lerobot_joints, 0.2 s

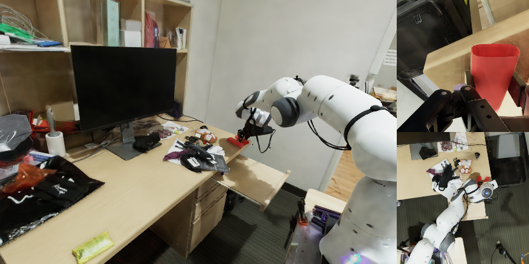R joints -37 78 -23 -53 47 146 -43, 637 557 16, 20 31 -93, -87 50 -2, 40. Camera -580 163 603, 78 47 -42, 55 -83 11
{"j1.pos": -36.7, "j2.pos": 78.1, "j3.pos": -22.8, "j4.pos": -53.5, "j5.pos": 46.8, "j6.pos": 146.3, "j7.pos": -42.5, "grip.pos": 45}

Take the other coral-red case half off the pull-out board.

{"j1.pos": -38.0, "j2.pos": 78.5, "j3.pos": -21.9, "j4.pos": -51.9, "j5.pos": 46.1, "j6.pos": 145.4, "j7.pos": -41.5, "grip.pos": 64}
